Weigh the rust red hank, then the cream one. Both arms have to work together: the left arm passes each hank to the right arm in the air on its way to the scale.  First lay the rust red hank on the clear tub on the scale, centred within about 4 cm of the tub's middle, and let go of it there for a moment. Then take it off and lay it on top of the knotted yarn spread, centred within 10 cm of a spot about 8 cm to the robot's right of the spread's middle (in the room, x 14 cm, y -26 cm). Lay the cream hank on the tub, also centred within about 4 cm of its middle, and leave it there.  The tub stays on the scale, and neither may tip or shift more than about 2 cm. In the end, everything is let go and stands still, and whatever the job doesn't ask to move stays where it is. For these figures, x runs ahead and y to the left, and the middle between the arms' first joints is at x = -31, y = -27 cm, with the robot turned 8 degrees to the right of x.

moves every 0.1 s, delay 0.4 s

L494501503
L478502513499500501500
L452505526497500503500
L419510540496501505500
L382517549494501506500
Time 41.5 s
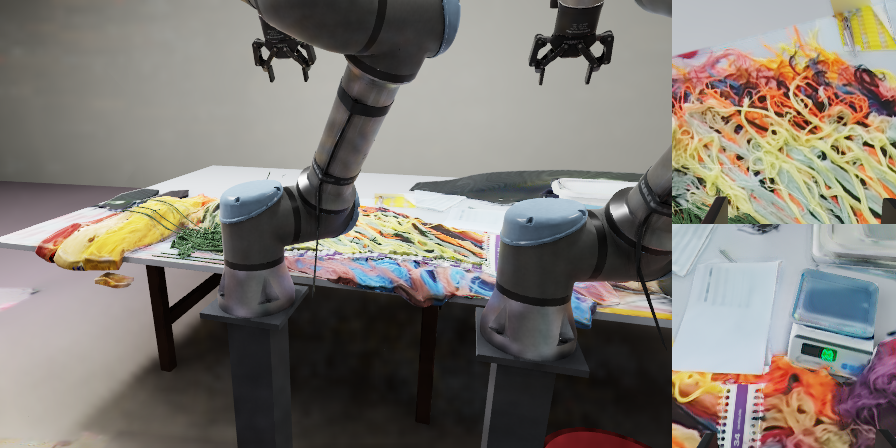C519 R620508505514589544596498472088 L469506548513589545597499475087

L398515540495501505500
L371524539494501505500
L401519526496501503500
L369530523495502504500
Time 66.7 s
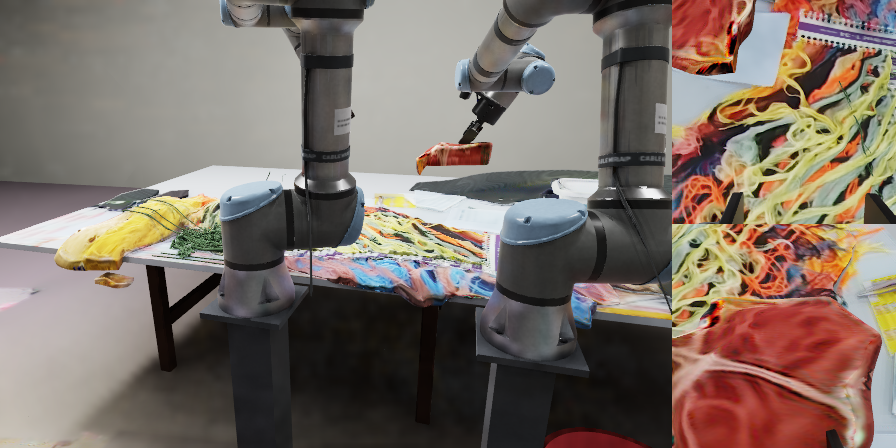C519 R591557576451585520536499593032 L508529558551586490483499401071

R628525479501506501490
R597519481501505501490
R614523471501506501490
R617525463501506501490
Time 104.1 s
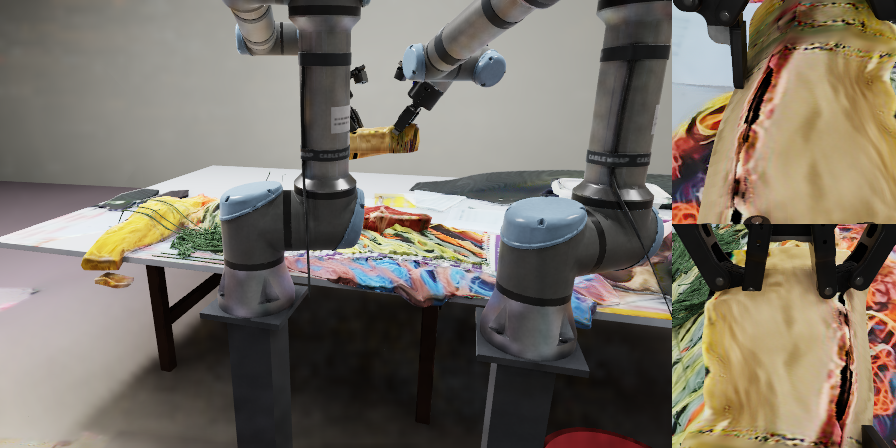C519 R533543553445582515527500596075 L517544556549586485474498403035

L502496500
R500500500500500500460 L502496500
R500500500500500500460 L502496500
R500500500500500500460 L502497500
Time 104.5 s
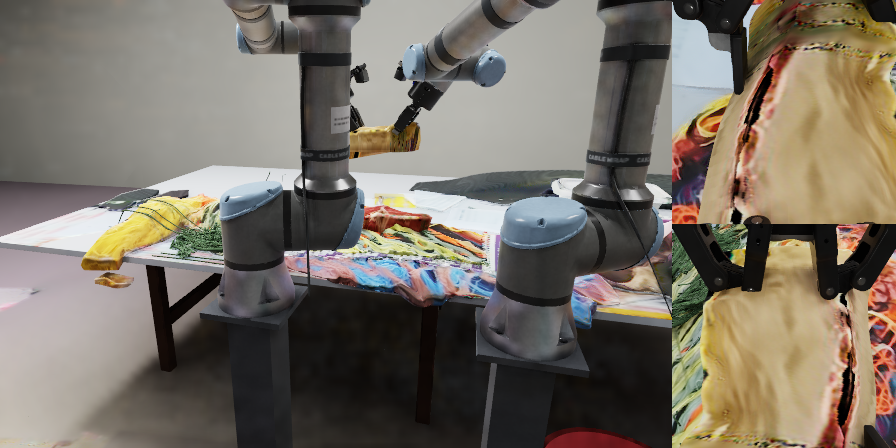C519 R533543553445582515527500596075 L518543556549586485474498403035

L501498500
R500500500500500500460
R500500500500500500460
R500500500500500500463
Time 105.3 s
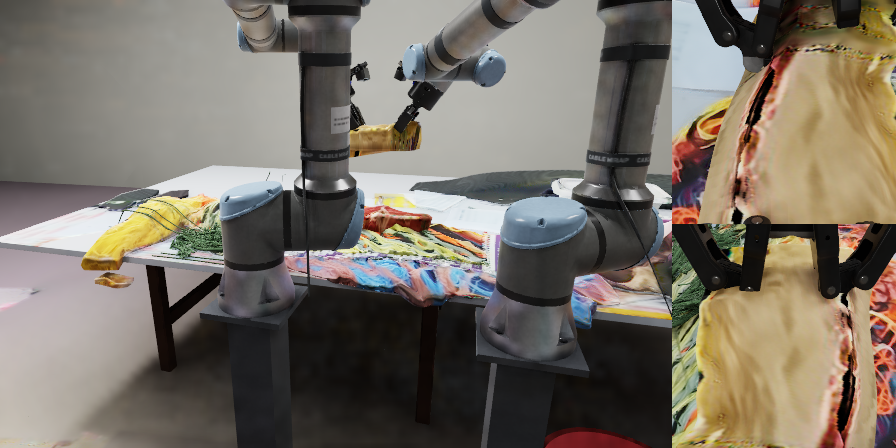C519 R533543553445582515527500596037 L518543556549586485474498403034

L500498501500500500537
L500499501500500500537
L500499500500500500537
L498498500500500500530
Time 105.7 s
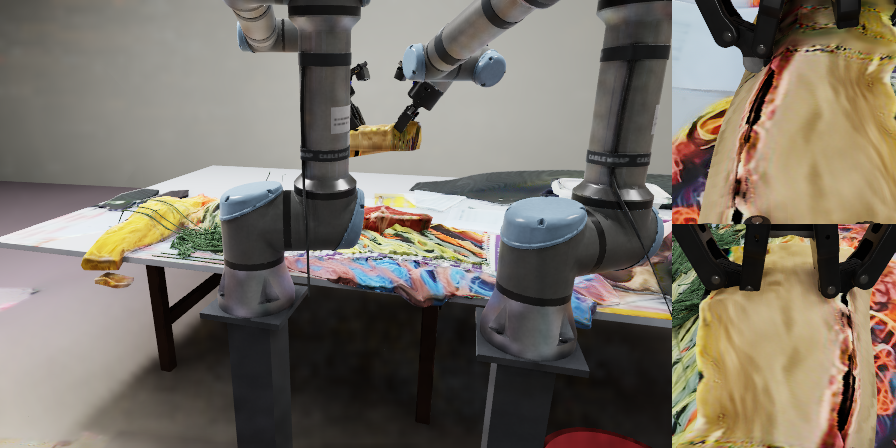C519 R533543553445582515527500596037 L518542556549586485474498403034

L496496500500500500516
L493491501
L491487502
L489483503
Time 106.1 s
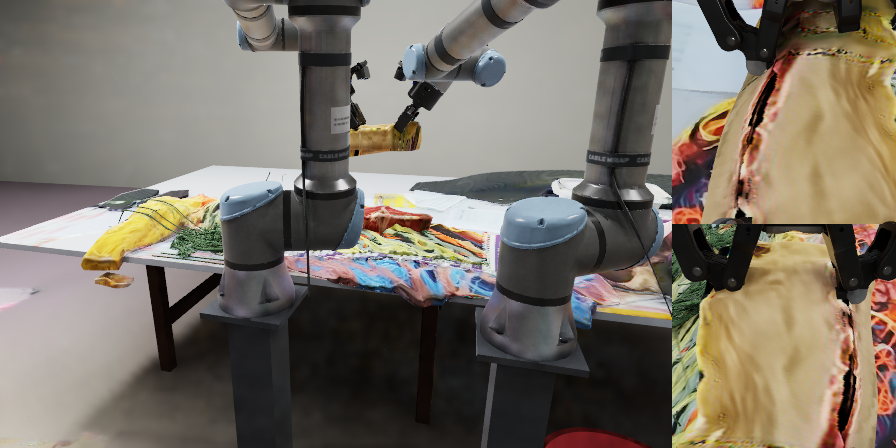C519 R533543553445582515527500596036 L518542556549586486474499403069

L488481503
L487480503
L487481503
L487481503
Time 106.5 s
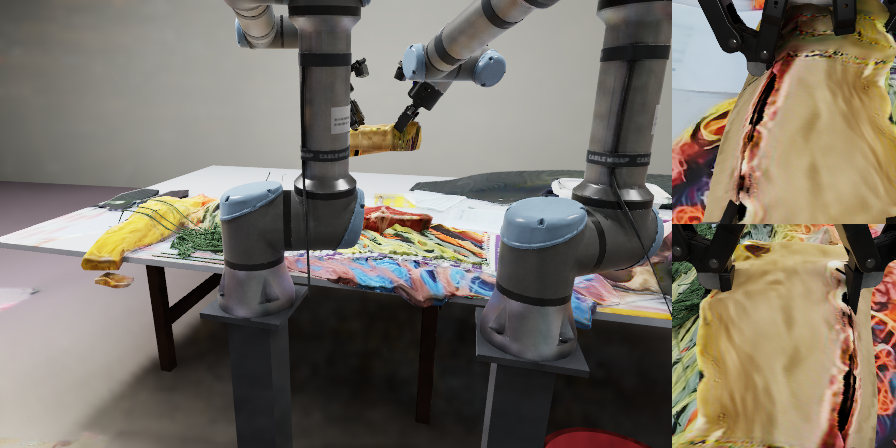C519 R533543553445582515527500596036 L517539557550586486474499403071

L487481503
L487481503
L487480503
L487480503
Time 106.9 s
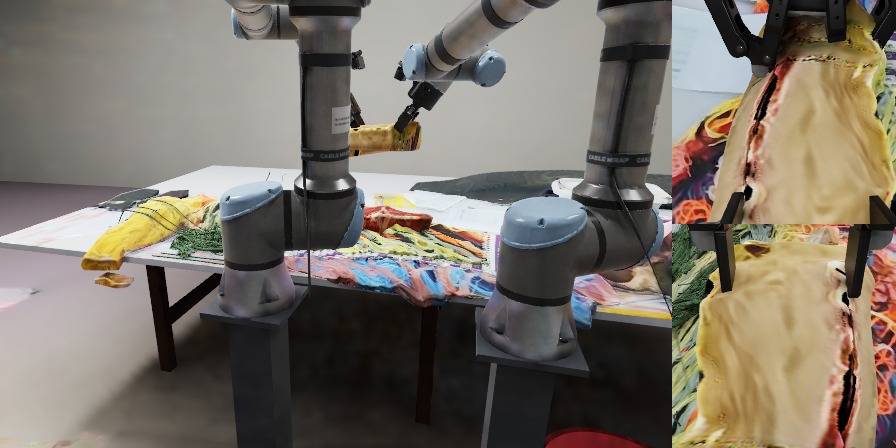C519 R533543553445582515527500596036 L514534557550586486474499403071

L487481503
L490486502
L493492501
L495496501
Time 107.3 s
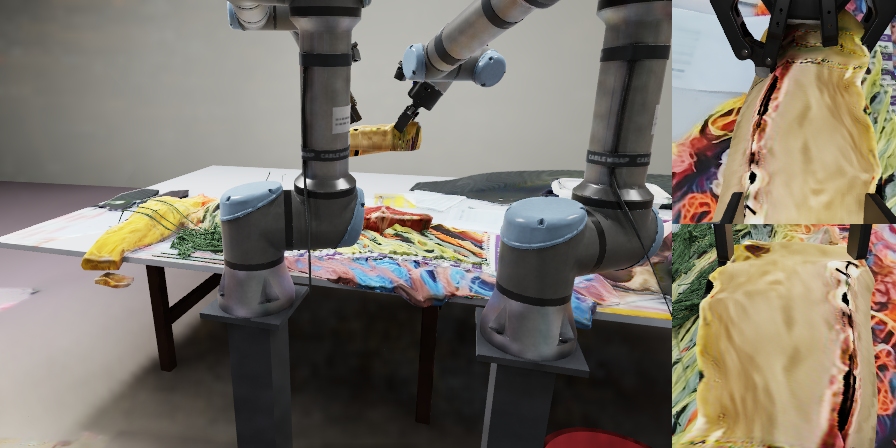C519 R533543553445582515527500596036 L511529558550586486474499403071

L497499500
L498501500
L498501500
L499502500
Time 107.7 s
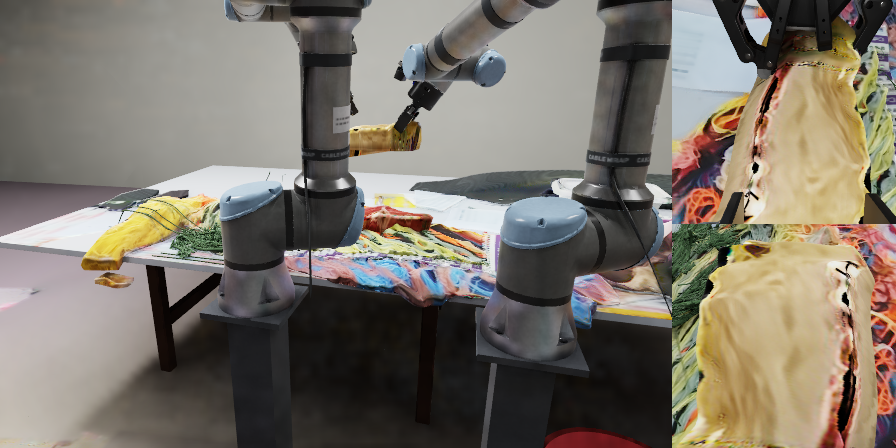C519 R533543553445582515527500596036 L510526559550586486474499403071

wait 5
R506501503
R523504513500502499490
R549509527500503499490
R583514542500505498490
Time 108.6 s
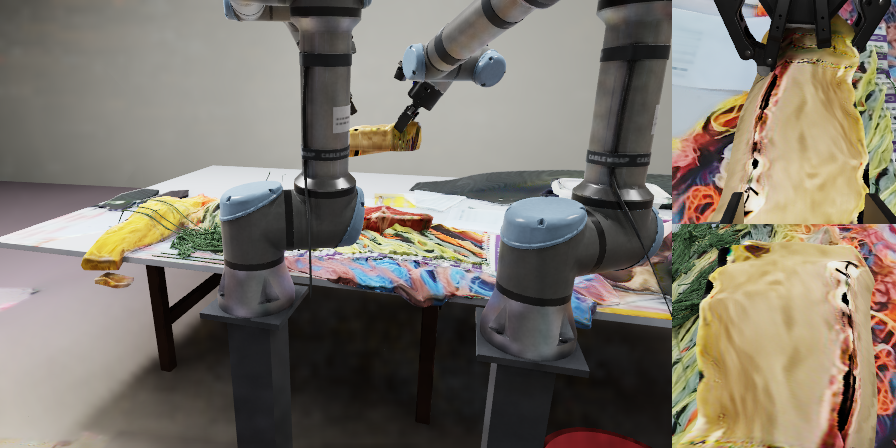C519 R533543553445582515527500596036 L509526559549586486474499403071

R619521552500507497490
R602518543500506498490
R628523542500507498490
R597517529500505499490
R629523528501507499490
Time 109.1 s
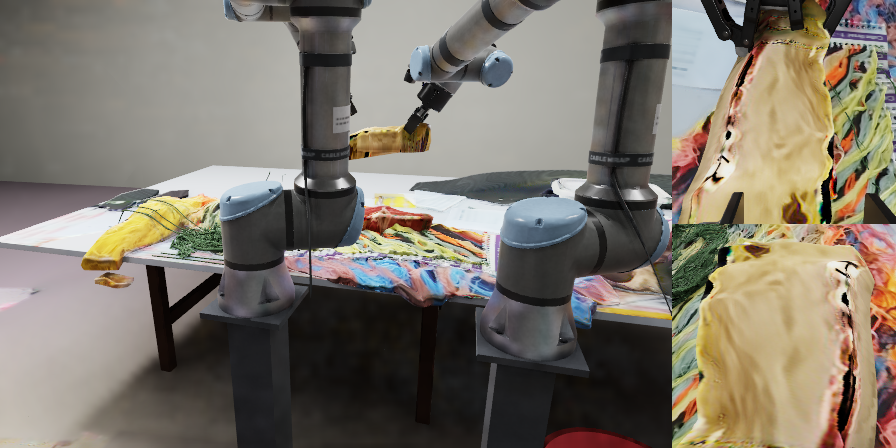C519 R546545560446583517530500595036 L509526559549586486474499403071

R600518519501506499490
R635525515501507500490
R605520509500506500490
R638527501501507501490
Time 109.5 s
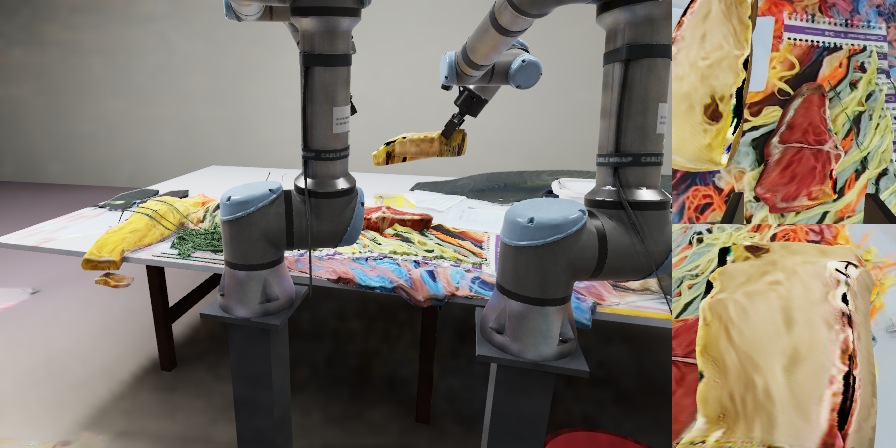C519 R574550569449584520535500594036 L509526559549586486474499403071

R607521498501506501490
R636527488501507501490
R605521488501506501490
R628526476501507501490
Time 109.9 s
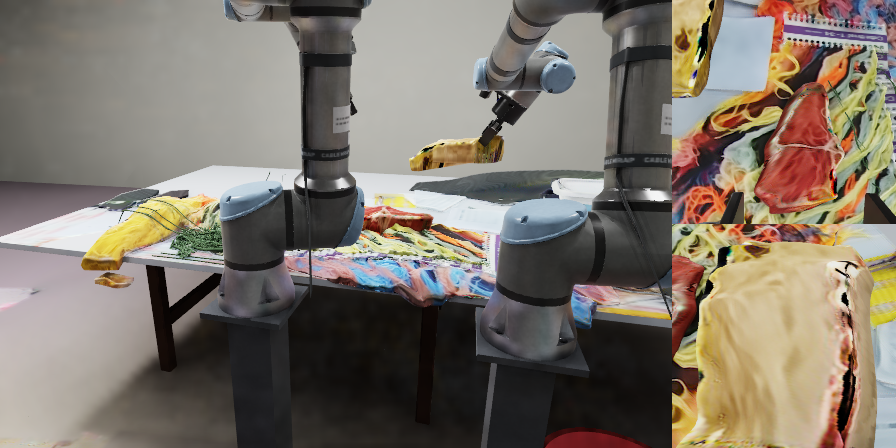C519 R602556573450584523540499592036 L509526559549586486474499403071

R597520479501505501490
R613525469502506502490
R617527461503507502490
R593522467502506502490
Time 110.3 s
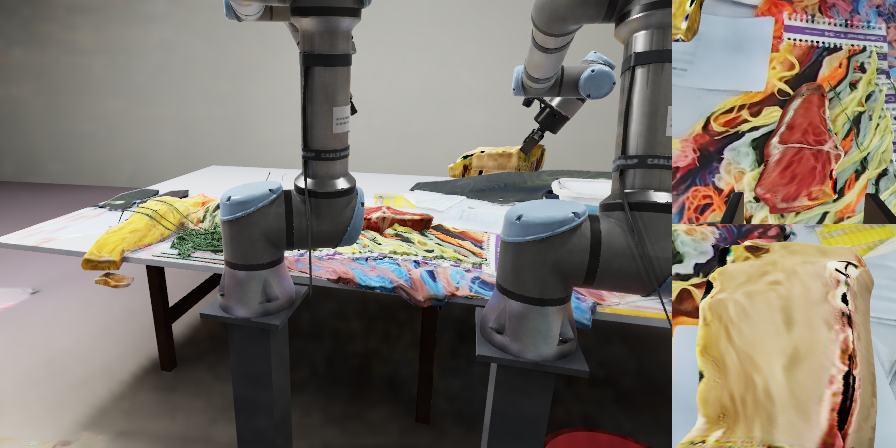C519 R631561571451583526545499589036 L509526559549586486474499403071

R587520465502505501490
R566516471502504501490
R546511479501503501490
R529507486
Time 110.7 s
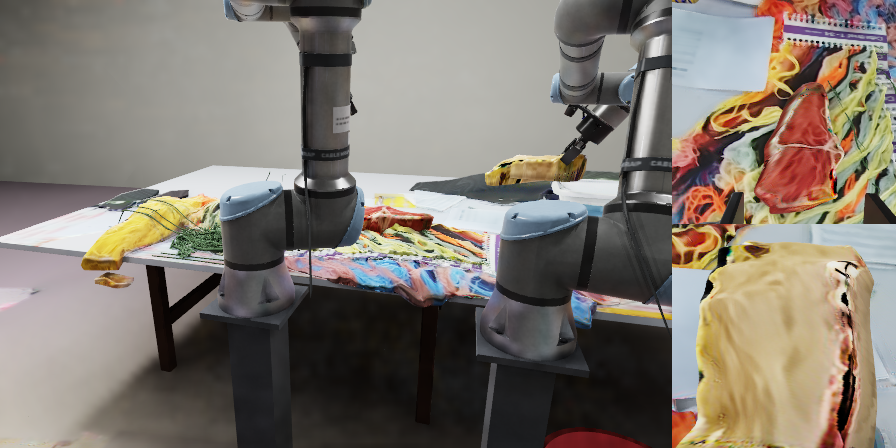C519 R658567564451582530550498587036 L509526559549586486474499403071

R516504492
R508502496
R504501499
hold
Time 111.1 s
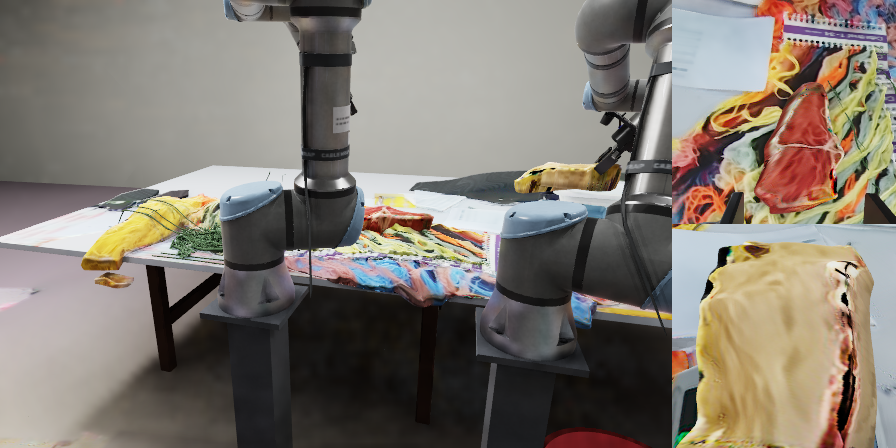C519 R673571557451581532552497585036 L509526559549586486474499403071

hold
hold
hold
hold
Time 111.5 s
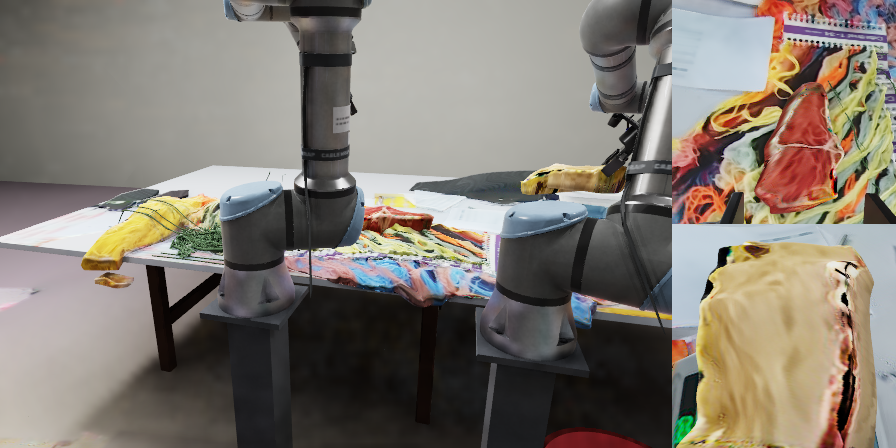C519 R675571556451581533553498585036 L509526559549586486474499403071

R499505500
R499511500
R499517500501500500490
R498523500
R498525500
R499526500
R499526500
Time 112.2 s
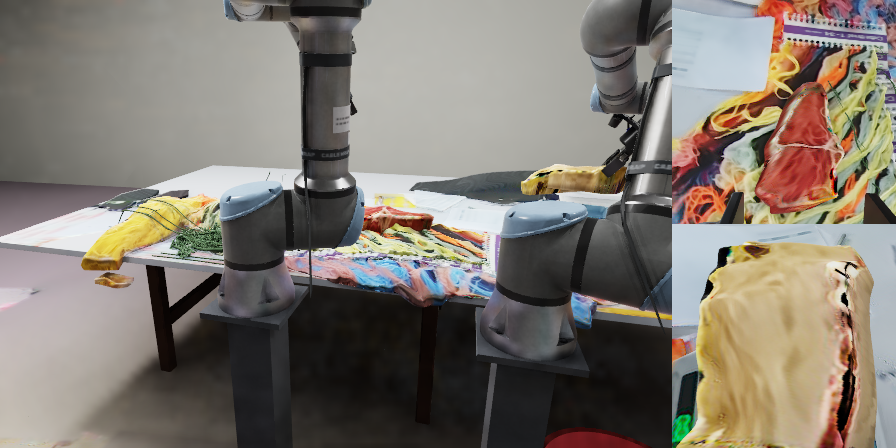C519 R675573557451581533553497585036 L509526559549586486474499403071

R499525500
R499525500
R499521499
R499518499
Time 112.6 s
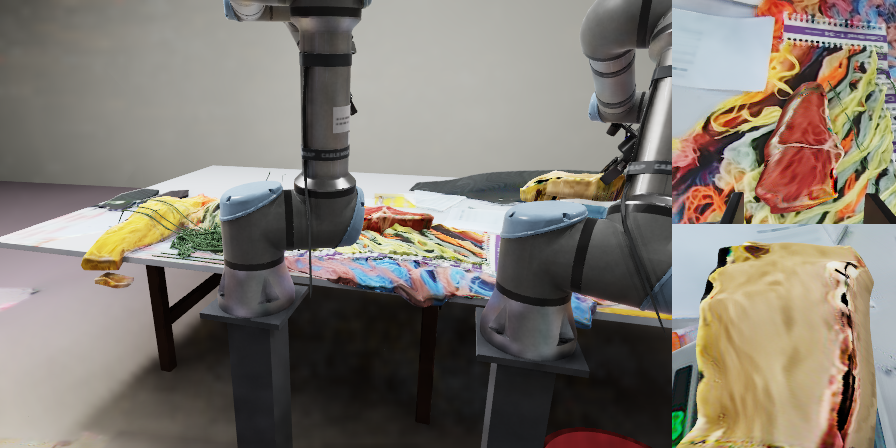C519 R675578557451581534553497585036 L509526559549586486474499403071

R499514499
R499510499
R499508500500500500537
R499506500500500500537
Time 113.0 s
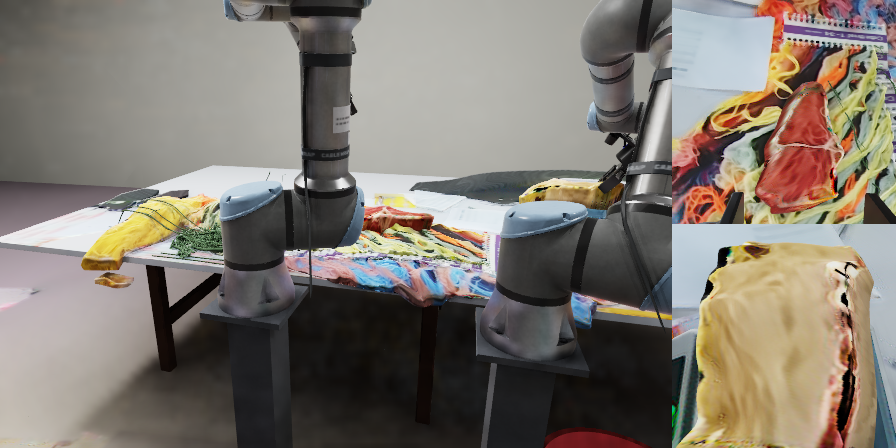C519 R675584557451581534553497585036 L509526559549586486474499403071

R499504500500500500537
R499503500500500500537
R499502499500500500534
R499502499500500500520
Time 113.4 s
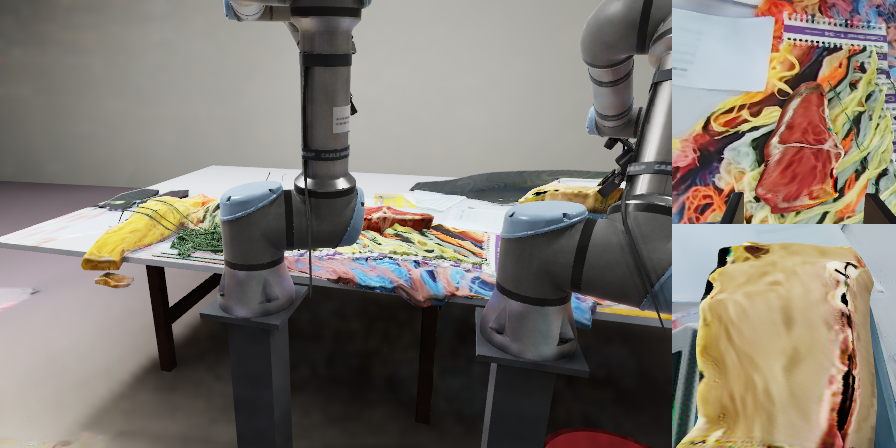C519 R675586557451581534553496585036 L509526559549586486474499403071

R501499498500500500505
R502496498
R506490496
R508485494
